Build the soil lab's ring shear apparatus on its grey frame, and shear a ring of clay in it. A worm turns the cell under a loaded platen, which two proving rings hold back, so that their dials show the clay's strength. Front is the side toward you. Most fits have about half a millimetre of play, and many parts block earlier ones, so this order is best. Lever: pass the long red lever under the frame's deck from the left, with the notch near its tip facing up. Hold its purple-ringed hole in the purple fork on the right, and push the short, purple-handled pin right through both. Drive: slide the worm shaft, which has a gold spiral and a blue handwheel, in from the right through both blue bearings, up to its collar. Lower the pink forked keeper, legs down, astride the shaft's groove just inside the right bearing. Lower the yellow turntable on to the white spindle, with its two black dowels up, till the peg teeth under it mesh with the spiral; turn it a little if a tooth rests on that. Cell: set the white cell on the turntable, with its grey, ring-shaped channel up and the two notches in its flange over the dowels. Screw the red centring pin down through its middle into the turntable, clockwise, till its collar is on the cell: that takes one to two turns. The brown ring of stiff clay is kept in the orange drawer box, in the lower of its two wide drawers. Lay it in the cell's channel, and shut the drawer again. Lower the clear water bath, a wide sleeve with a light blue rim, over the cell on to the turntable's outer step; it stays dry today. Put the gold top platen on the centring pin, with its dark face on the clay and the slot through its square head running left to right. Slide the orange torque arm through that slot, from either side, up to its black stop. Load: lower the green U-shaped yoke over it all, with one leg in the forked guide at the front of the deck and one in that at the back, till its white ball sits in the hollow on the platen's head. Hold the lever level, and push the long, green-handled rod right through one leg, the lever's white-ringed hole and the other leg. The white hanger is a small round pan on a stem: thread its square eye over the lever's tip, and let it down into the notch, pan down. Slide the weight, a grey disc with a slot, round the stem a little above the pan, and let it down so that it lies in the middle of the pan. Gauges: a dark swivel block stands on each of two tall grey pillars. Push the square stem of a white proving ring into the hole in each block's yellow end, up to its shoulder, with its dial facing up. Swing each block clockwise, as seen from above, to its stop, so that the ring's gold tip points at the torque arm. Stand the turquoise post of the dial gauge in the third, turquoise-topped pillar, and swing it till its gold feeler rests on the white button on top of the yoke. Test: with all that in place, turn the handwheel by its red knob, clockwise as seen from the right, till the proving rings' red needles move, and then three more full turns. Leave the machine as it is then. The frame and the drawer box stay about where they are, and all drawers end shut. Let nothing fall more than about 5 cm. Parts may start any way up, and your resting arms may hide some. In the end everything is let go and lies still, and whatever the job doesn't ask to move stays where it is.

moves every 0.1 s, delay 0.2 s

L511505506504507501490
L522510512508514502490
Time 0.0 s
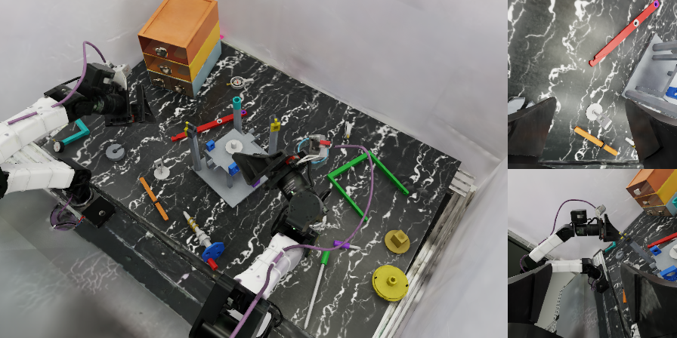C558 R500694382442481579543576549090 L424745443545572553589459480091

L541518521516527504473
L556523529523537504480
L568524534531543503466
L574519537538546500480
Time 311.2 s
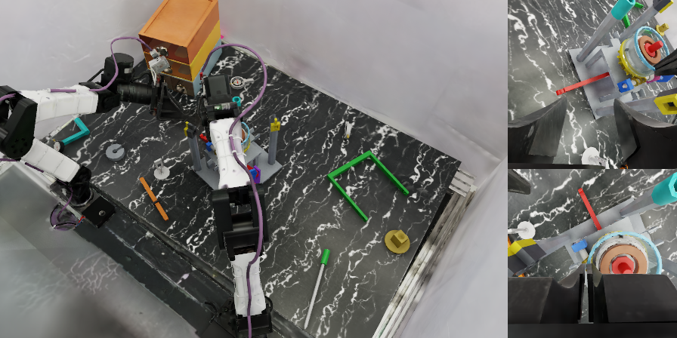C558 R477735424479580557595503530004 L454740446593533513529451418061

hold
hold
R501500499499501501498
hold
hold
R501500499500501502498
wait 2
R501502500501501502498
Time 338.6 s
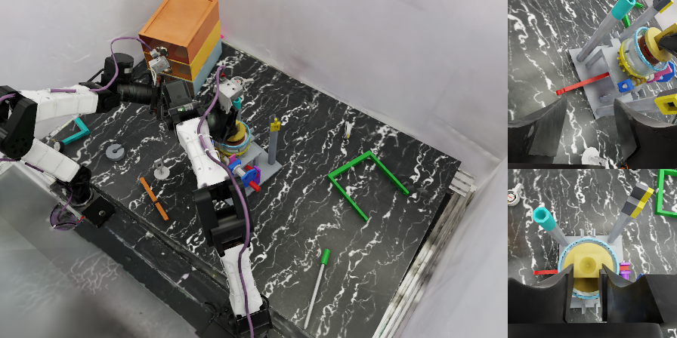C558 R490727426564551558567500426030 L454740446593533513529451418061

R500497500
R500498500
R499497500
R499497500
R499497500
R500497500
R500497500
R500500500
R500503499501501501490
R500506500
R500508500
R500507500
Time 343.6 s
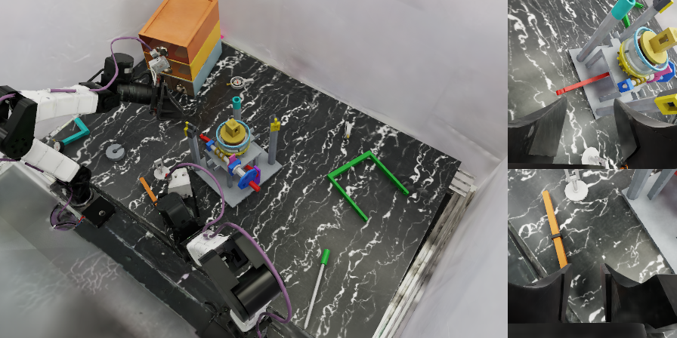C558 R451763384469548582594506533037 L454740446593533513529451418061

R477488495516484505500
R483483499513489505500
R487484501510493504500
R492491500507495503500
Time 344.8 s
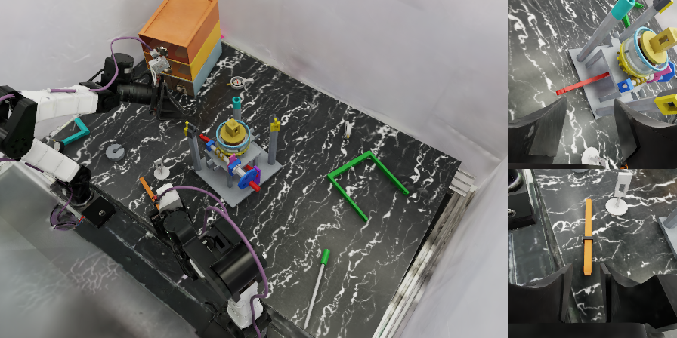C558 R442763381447530579583501556037 L454740446593533513529451418061

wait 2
R497509505500500500506
R493518510500500499506
R490524514500500499506
R487520519
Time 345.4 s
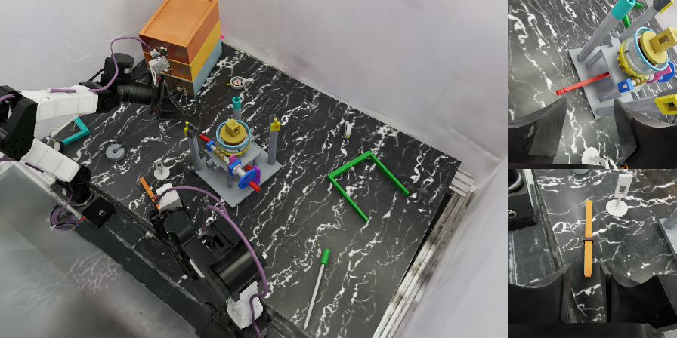C558 R442764381447531579583500556040 L454740446593533513529451418061

R484505523505500504500
R483498523507500506500
R488501517505500504500
R491503513503500502500
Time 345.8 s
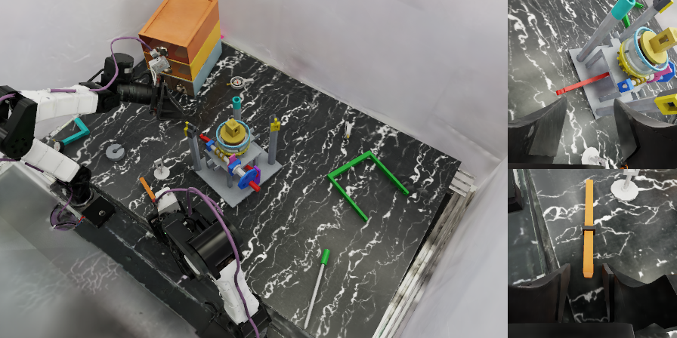C558 R439774384447534578583499556043 L454740446593533513529451418061

R495503509
R497503506
R498504505
R499504504
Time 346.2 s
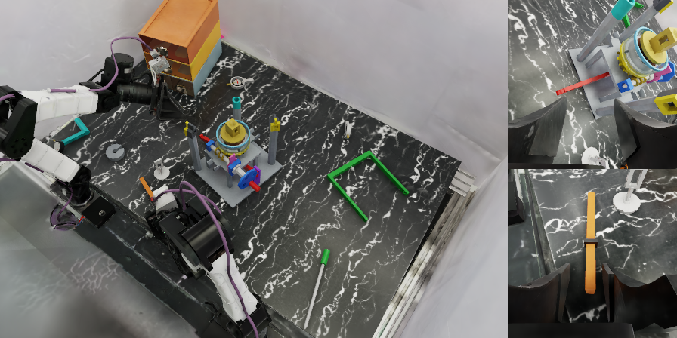C558 R437774386446529579582500557043 L454740446593533513529451418061

R499504504
R499504504
R499504504499500499460
R500504502498500499460
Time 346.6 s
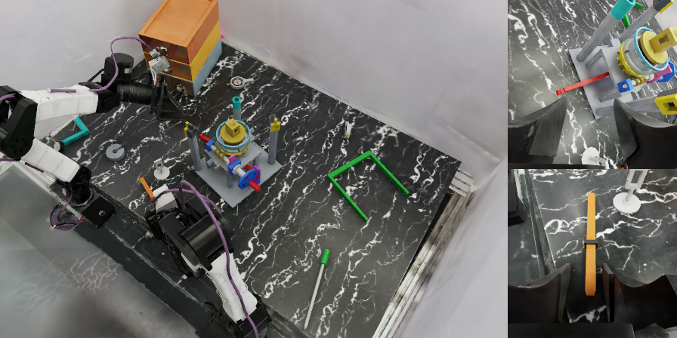C558 R436774387446528579582500557043 L454740446593533513529451418061

R502504501498501499469
R503504500498501499490
R503504500498501499490
R503504500498501499490
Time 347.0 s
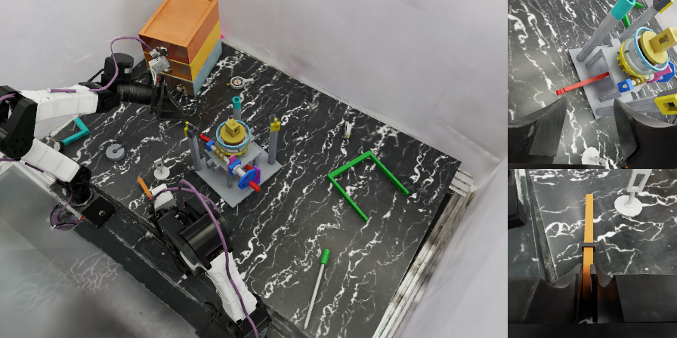C558 R435774388445528579582500557012 L454740446593533513529451418061

R503495499
R503486498
R503480498
R502475498
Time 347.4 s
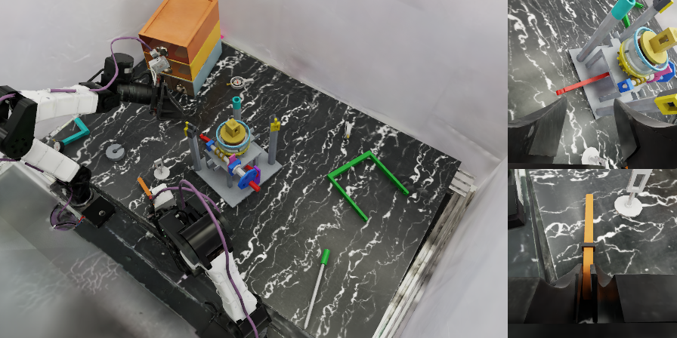C558 R435774388445529578582500557012 L454740446593533513529451418061

R500478500
R498480501503500503490
R497483503504500504490
R496482504505500504490
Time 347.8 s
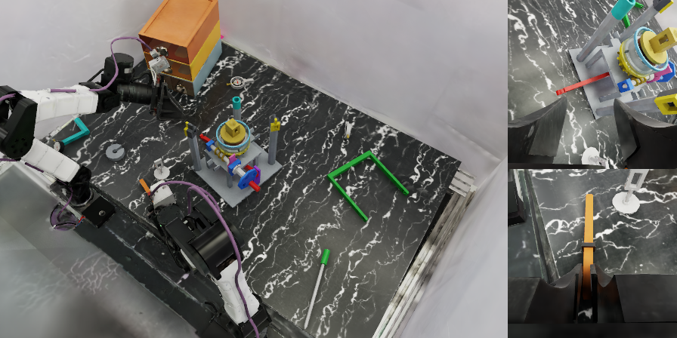C558 R437772386447535577582499557012 L454740446593533513529451418061

R496482504505500504490
R496482504505500505490
R496482504505500504490
R496483503505500504490
R497486503504500504490
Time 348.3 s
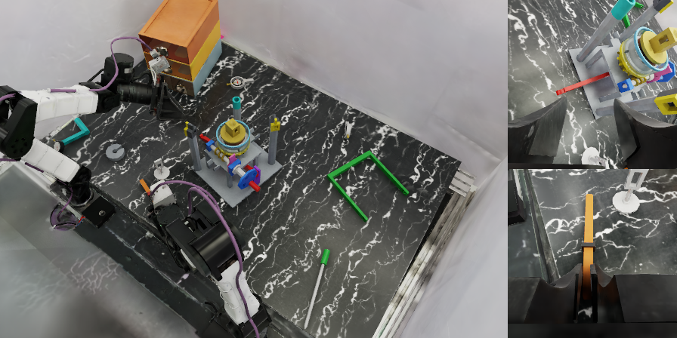C558 R437772386447535577582499557012 L454740446593533513529451418061

R498491502503500503490
R498495501
R499498500
hold
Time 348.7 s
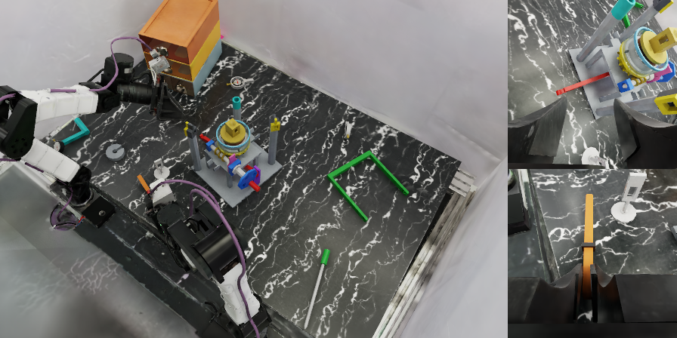C558 R436768387446531578582500557012 L454740446593533513529451418061

hold
R500502499
R501503499
R501503498
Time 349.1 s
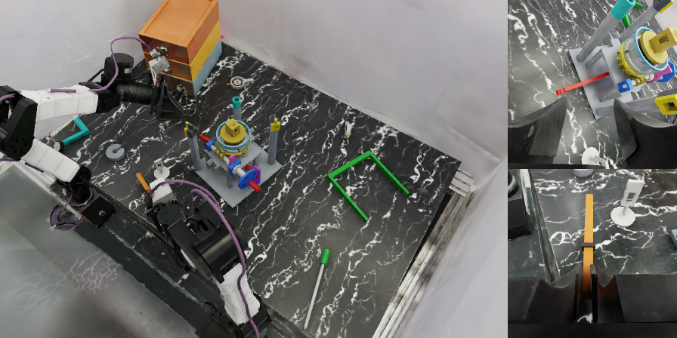C558 R436767388445529579582500557012 L454740446593533513529451418061

R501503499
R501503499
R501503499
R501503499
R505492501504498497490
R510481503508497495490
R521462507515495492490
R529446512521493490490
R539439513522493488490
R544442512521492485490
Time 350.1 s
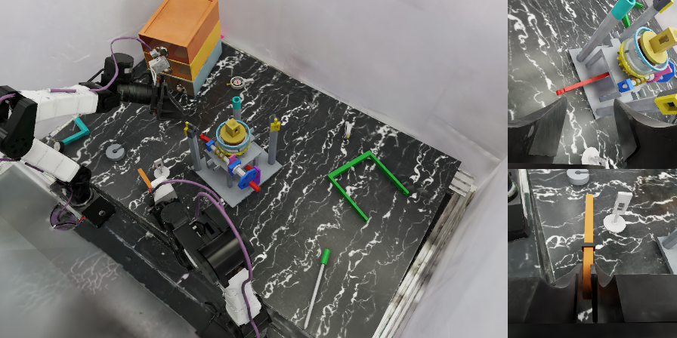C558 R439760389445524580581493558012 L454740446593533513529451418061

R549452505517491484490
R550461500513490483490
R547474492510489482490
R542484487507488483490
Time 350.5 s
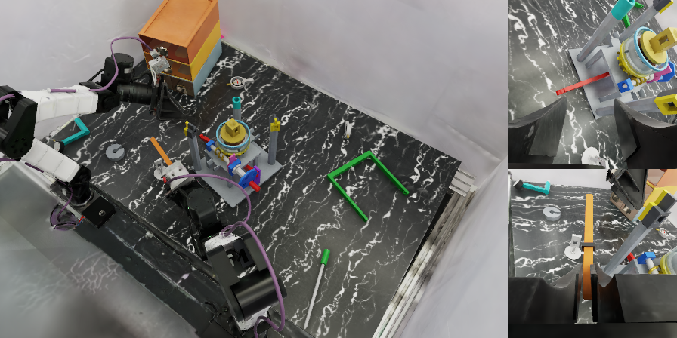C558 R455737395445506584580473554012 L454740446593533513529451418061

R536492483508487482490
R534497481509487481490
R532502478512487478490
R531504477516487476490
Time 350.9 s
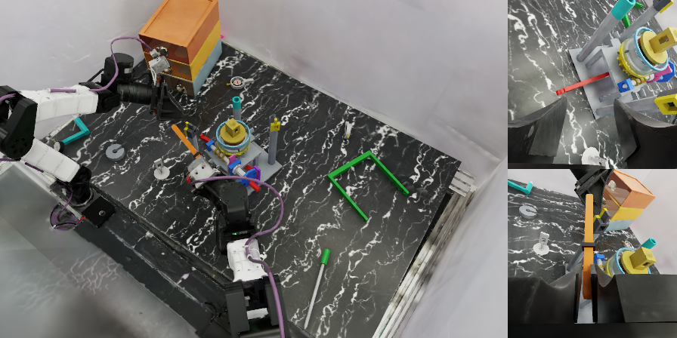C558 R472724395443501582573455551012 L454740446593533513529451418061

R533507477522489471490
R535509479527490466490
R537509483530494462490
R539506486534496459490
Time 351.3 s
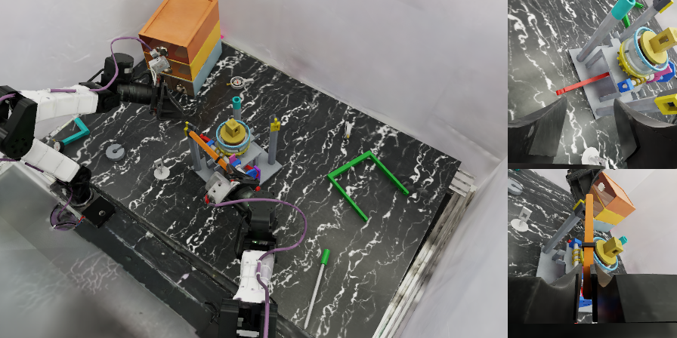C558 R486723389440500580558432544012 L454740446593533513529451418061

R542507492531501459490
R546511496527506460490
R546509499521509466490
R545508500516511471490
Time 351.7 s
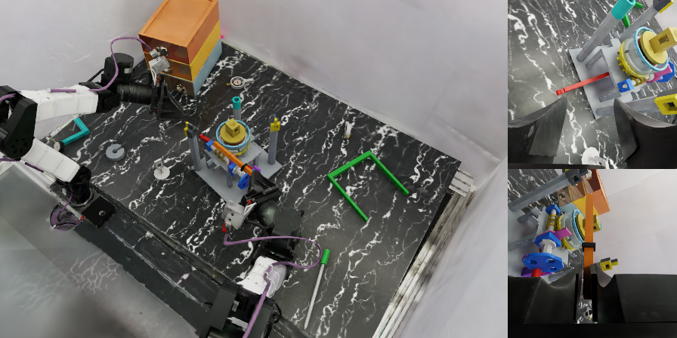C558 R502726386442499582530407520012 L454740446593533513529451418061

R536509501510509479490
R529510502506508485490
R513508506503504490490
R503507511501502494490
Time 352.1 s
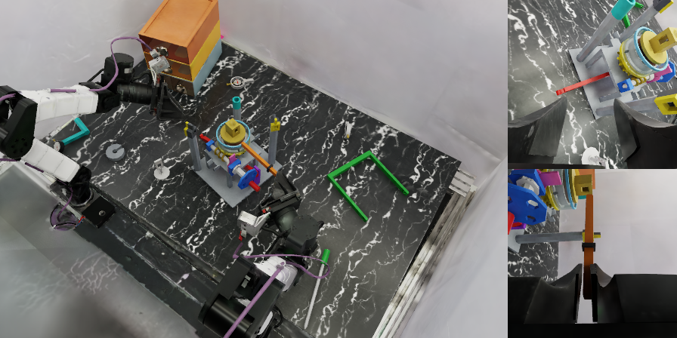C558 R516728386453500588505400503012 L454740446593533513529451418061

R492505518500501497490
R486504524
R486503526
R493499524500504500490
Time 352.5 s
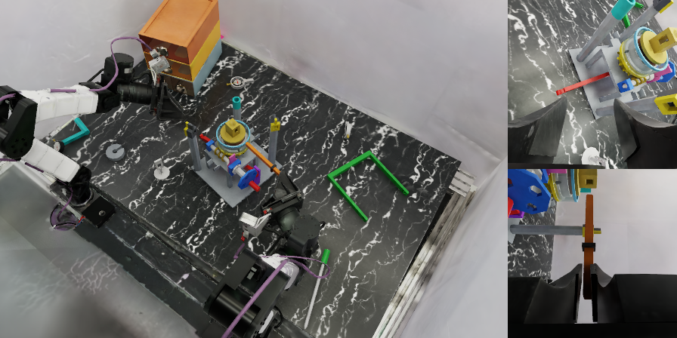C558 R516729388453501588499400500012 L454740446593533513529451418061

R501499519500505500490
R503499515500504500490
R503500512500503499490
R501499512
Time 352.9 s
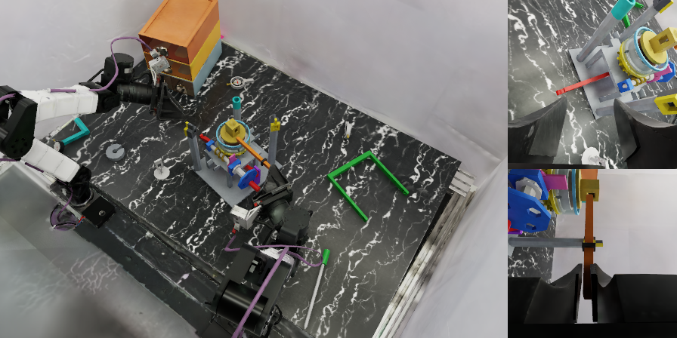C558 R511730393453501588499400500012 L454740446593533513529451418061

R501500510
R501500509
R503500508
R503500508
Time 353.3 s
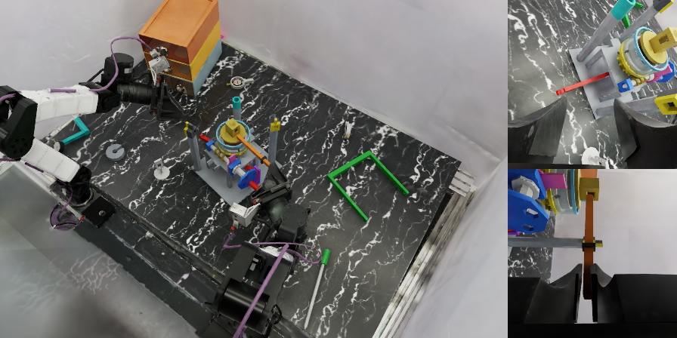C558 R511730394454501589499400500012 L454740446593533513529451418061

R502500508
R502500508
R502501506
R501502503
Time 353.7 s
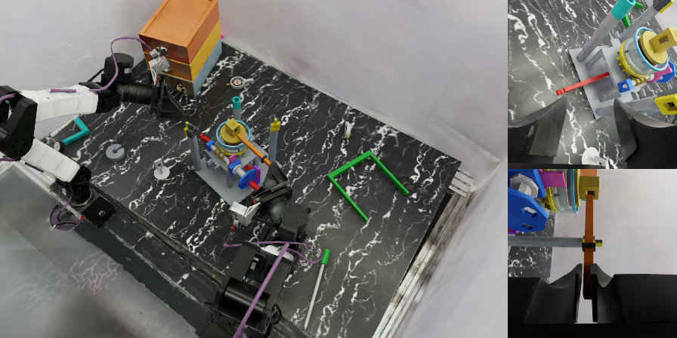C558 R511729395455500589498400500012 L454740446593533513529451418061

R500503501
R500503501
R499503500
R500502500
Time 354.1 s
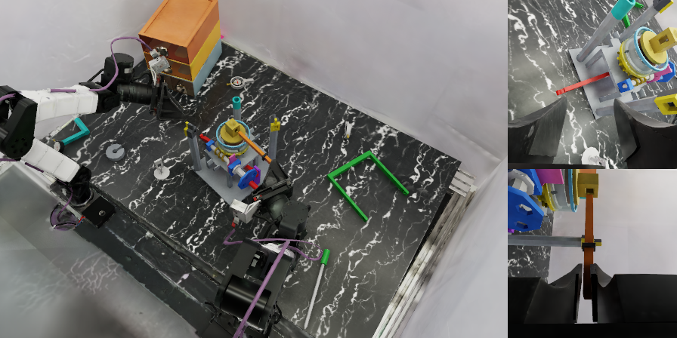C558 R512729396455500589498400499012 L454740446593533513529451418061

hold
hold
hold
hold
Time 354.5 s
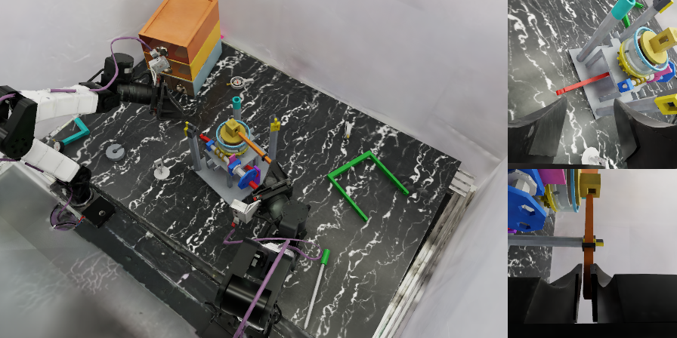C558 R512730396455501589498400501012 L454740446593533513529451418061

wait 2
R499498501
R498498502501499501490
R497498503
R497498504
R497498503
R498496503
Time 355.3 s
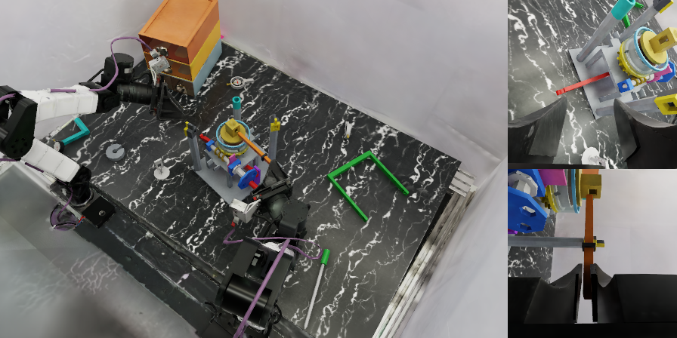C558 R511730396455502589499400501012 L454740446593533513529451418061

R499497502
R500497502
R501497501
R501497501
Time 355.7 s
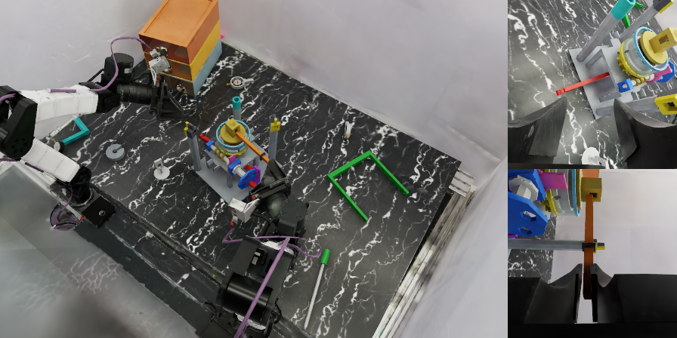C558 R511730397454502589499400501012 L454740446593533513529451418061

R501497501
R500497501
R500497501
R500498500
hold
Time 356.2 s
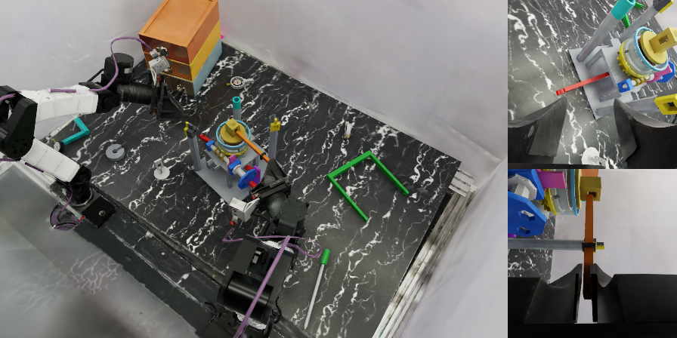C558 R511730397455501589499400500012 L454740446593533513529451418061

hold
hold
hold
hold
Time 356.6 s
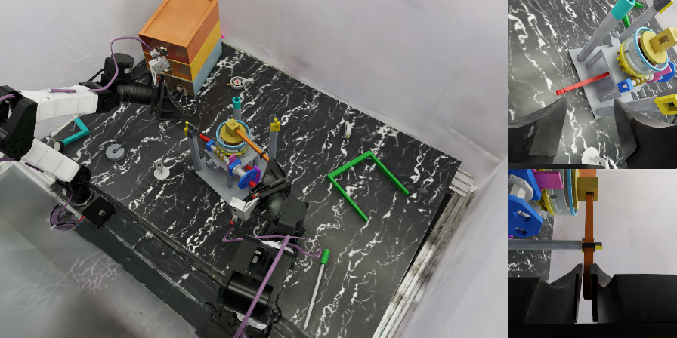C558 R511729397455500589499400500012 L454740446593533513529451418061

R500501500
R499501501
R498501501
R498501502
R498501502
R498501502
R497500504
R495500506
R496500505
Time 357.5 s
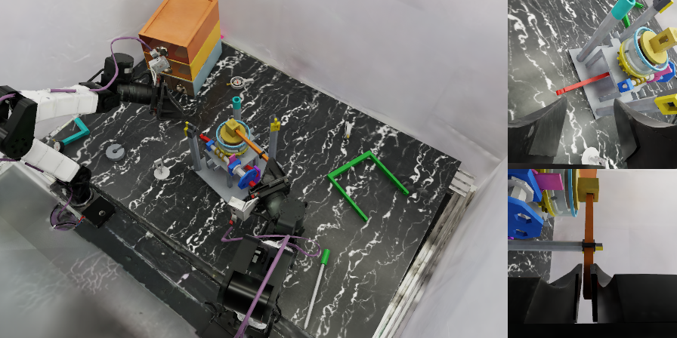C558 R510729398455500589499400500012 L454740446593533513529451418061

R498500503
hold
hold
hold
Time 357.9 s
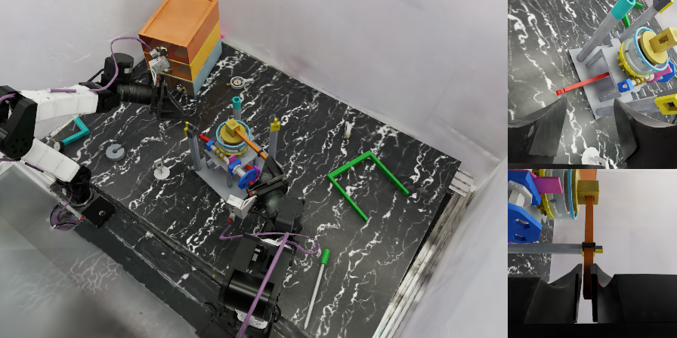C558 R509729399455500589499400500012 L454740446593533513529451418061

R495500506
R491500511501500500490
R487500516
R486500517
R486499516
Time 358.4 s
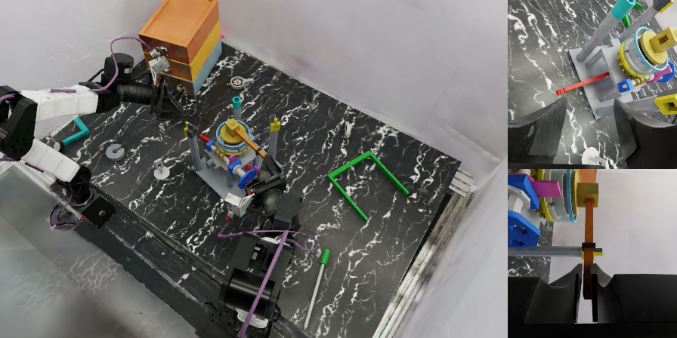C558 R507729401454500589499400500012 L454740446593533513529451418061

R486499516
R486500516
R486500516
R486500516
